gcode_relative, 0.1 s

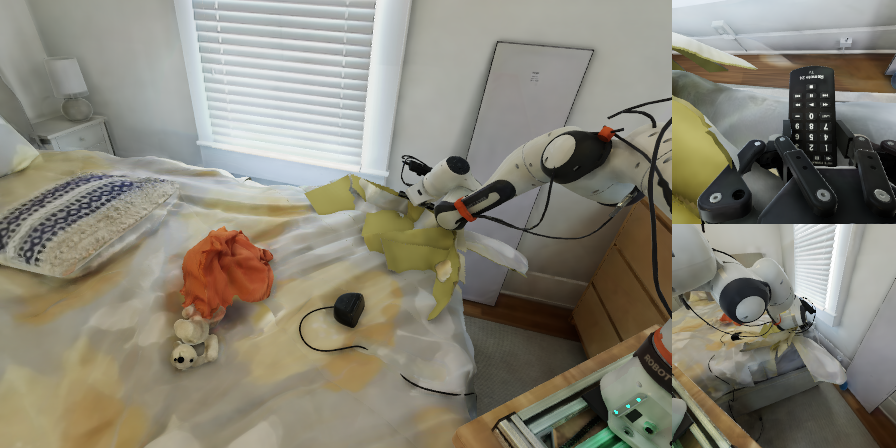R 850 -74 24, 60 -1 -80, -46 -82 -34, 49. Camera -68 646 712, 75 -35 -56, -40 -91 4

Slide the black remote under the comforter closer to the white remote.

G91 G1 X-2.5 Y1.4 Z0.1 A0.0 B0.0 C0.0 S9.4
